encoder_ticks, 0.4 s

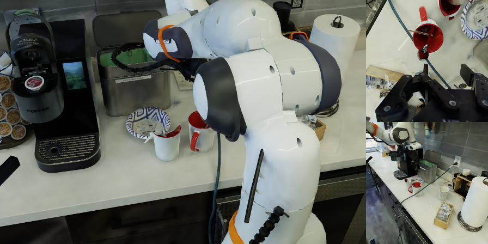R joints 26 3 -21 -114 -13 126 56, 609 16 247, 17 -17 -97, 71 71 0, 62. Camera -376 210 974, 74 -11 -66, -15 -99 0
2345,2079,1807,752,1904,3476,2685,62

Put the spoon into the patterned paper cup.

2347,2055,1808,721,1889,3478,2713,62
